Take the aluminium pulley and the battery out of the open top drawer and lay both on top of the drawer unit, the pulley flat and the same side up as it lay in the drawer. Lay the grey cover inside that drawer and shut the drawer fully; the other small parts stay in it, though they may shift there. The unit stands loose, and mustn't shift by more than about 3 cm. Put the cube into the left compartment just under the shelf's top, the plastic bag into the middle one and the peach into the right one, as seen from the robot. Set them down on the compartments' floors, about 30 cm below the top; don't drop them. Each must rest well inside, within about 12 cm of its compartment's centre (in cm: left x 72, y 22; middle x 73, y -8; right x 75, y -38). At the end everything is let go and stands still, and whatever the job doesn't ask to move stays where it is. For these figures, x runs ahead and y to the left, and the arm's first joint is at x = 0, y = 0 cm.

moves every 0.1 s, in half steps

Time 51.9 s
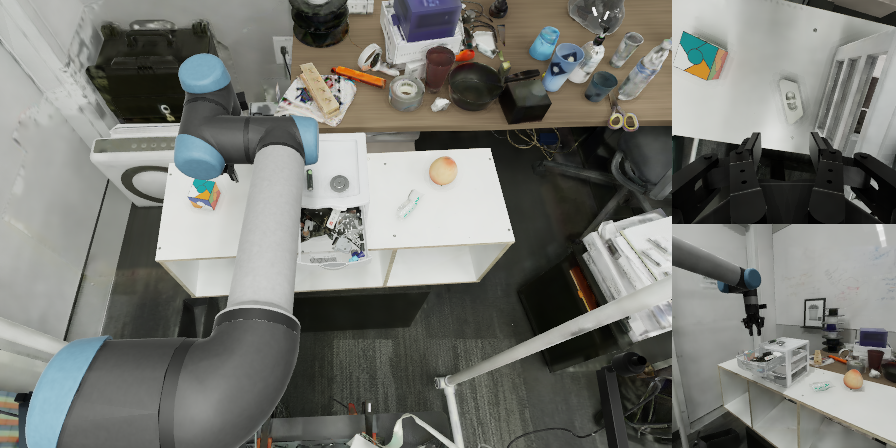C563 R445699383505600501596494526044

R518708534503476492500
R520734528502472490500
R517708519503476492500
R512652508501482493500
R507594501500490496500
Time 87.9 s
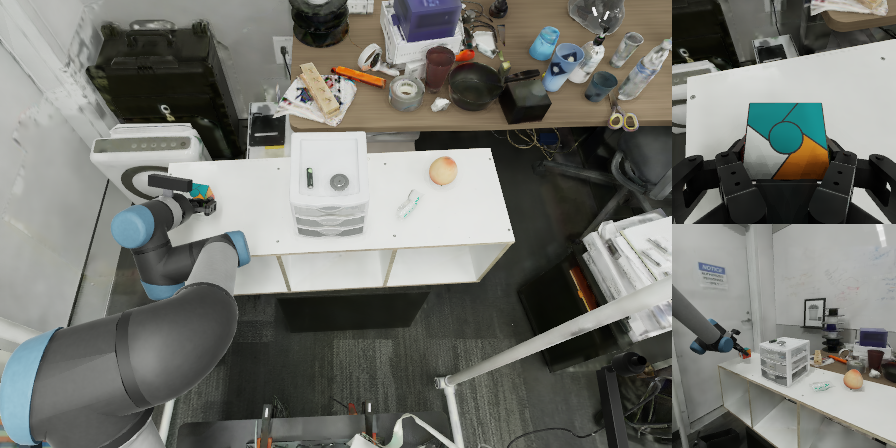C563 R406736390513575565598499482056

R498490495
R498492496
R497494497
R497496499
hold
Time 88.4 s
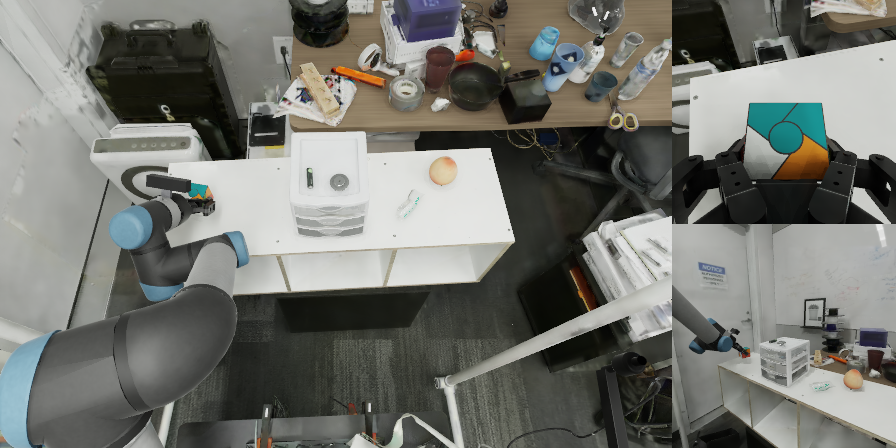C563 R406735389513574566598499482056

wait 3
R497500484
R484500437496502502490
R473498367493502503490
R465498292489502505490
R467498225486502504490
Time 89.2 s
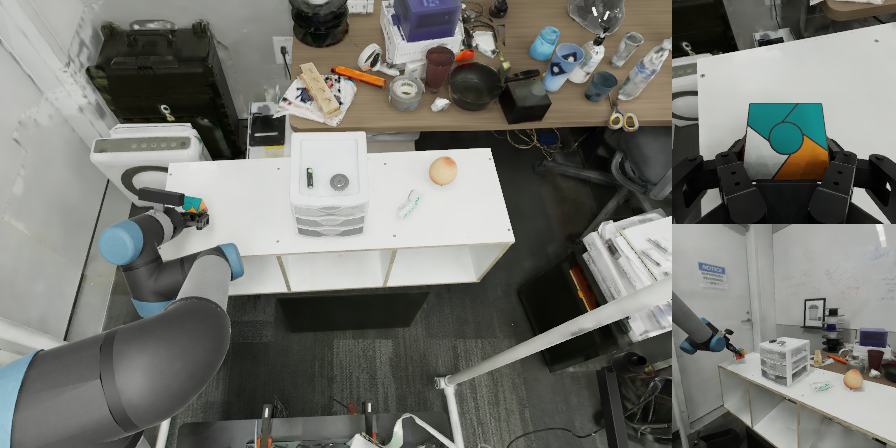C563 R403734376512576564598500481056

R476498267488502503490
R489502244488502503490
R503506240489504500490
R506506295492502501490
R516508304492502501490
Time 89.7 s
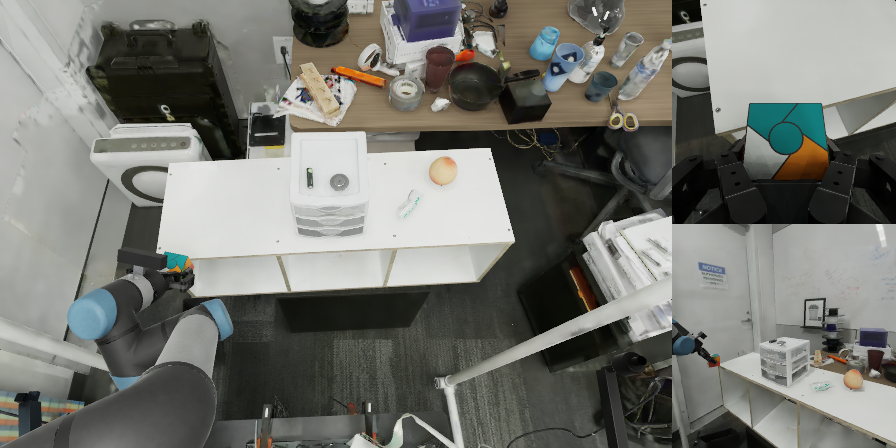C563 R401735338512580559598500480056

R517508345494502501490
R515506392
R511504431
R506502464
R503502483
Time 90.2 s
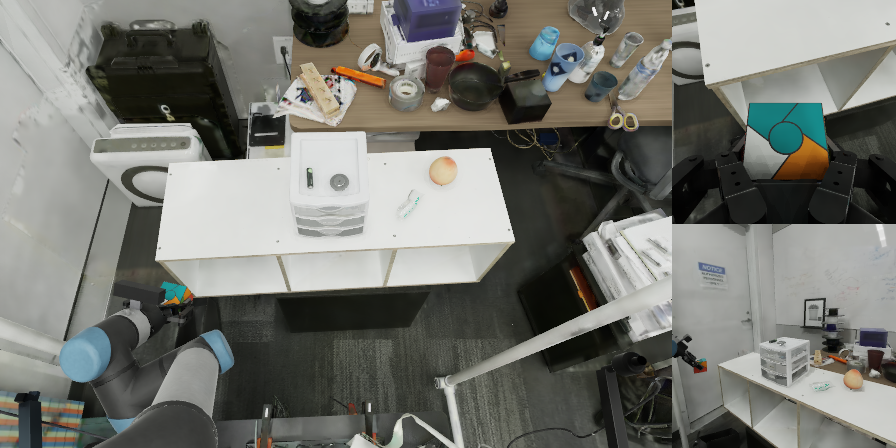C563 R403735323512581557598500479056

R501500493
hold
hold
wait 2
R500508509
R499530527500496500490
